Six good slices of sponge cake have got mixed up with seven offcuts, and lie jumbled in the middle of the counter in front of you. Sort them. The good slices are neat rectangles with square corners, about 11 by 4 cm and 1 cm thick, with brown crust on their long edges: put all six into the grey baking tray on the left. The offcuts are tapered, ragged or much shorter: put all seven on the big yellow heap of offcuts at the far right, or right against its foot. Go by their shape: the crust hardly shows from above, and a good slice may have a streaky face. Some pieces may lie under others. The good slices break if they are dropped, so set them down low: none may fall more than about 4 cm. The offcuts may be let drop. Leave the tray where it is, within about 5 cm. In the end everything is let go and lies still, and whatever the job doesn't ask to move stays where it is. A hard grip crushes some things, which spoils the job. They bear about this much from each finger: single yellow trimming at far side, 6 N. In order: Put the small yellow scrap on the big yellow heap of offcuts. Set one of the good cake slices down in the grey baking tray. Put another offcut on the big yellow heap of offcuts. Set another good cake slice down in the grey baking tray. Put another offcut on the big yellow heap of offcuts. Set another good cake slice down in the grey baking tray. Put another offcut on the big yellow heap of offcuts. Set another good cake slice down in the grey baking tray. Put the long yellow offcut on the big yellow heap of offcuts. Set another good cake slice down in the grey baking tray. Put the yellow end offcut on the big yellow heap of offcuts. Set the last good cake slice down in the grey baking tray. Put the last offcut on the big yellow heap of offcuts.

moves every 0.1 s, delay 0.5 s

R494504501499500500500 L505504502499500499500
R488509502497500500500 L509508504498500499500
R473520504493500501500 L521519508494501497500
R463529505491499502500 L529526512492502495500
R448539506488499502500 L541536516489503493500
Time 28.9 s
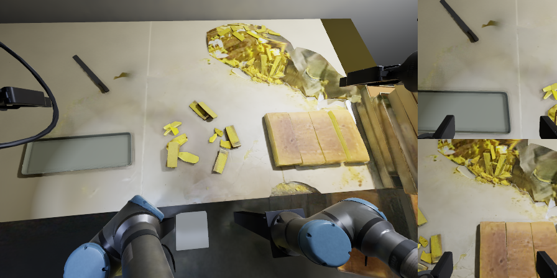C569 R592583321496586551600501508087 L401587304495589546599500511087

R441545507486499502500 L546541519488502492500
R435548508484499502500 L551545520487503492500
R436548508484499503500 L550545520487502492500
R436547508485499503500 L550544520488503492500
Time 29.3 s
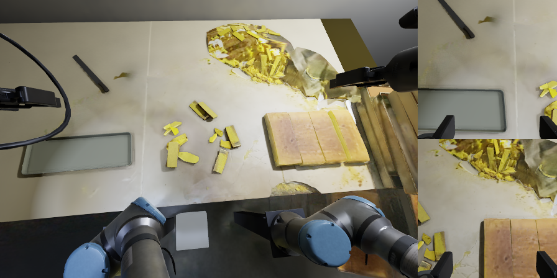C569 R586587322495589546600502508087 L406591306498591542599498510087

R436547509485499503500 L550544520487502491500
R438545509486499502500 L549542519488503491500
R440543508486499502500 L547540519488503492500
R450535506488499502500 L539533516491502494500
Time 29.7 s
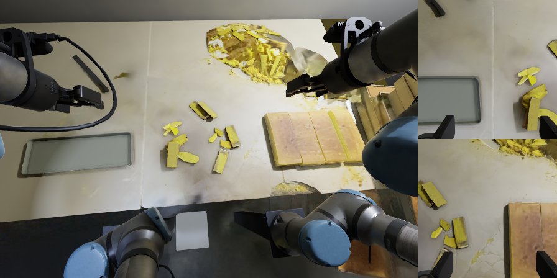C569 R562606325491596527599507508087 L425607313509596526599488508087

R458529506490499502500 L533528514492502495500
R473518504494500501500 L521517508495501496500
R481512503496500501500 L514511506497501497500
R492505501 L505504502
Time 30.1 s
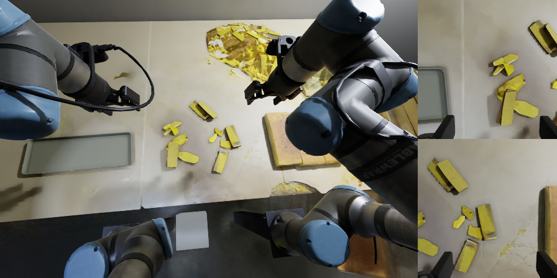C569 R539623328488599509599511508087 L443623320520597510597479507087

R496502501 L503502502
hold
hold
hold
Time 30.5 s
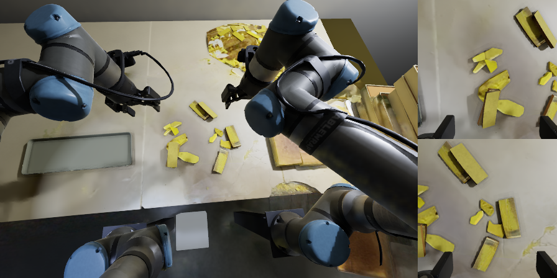C569 R528631329487599499599513507087 L452631324526597502596474507087

hold
R498506499500503499460
R495513499500506499460
R489531496499514497460
R485543495498519496469
R480559492497527494485
